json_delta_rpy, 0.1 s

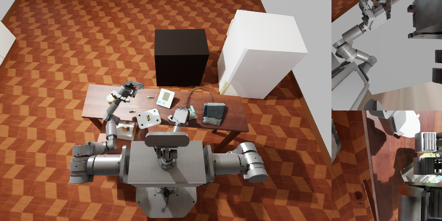R 416 -115 25, 10 -9 -99, -67 73 -13, 23, tips -60 -74 130, -63 -102 126, -39 -120 126, -6 -90 64. L 474 214 272, -72 -64 28, 68 -73 9, 89, tips -60 65 140, -78 164 130, -57 192 129, -11 105 33. Camera -151 7 1247, 46 -1 -89, -1 -100 0

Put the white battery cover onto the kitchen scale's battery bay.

{"right": {"position": {"x": 0.2, "y": 0.1, "z": -0.9}, "grip": 0.20}, "left": {"grip": 0.70}}
